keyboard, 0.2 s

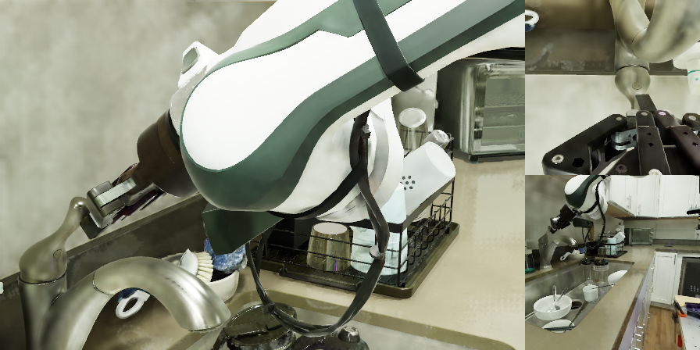R -168 208 622, -70 62 35, -44 0 -90, 1. Camera 416, 0 25 97, 100 0 0

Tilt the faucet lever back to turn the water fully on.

> a11 r9 w5 x1
